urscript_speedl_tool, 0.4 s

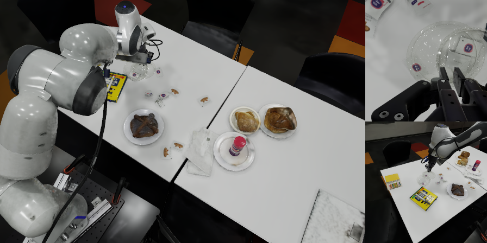R -186 938 796, 3 99 12, -97 -1 26, 16. Camera 1072, 1 89 45, 100 -1 0

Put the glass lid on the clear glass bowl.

speedl(in_tool([-0.001, -0.001, 0.000, 0.02, -0.01, 0.01]), a=5)
rq_move(254)
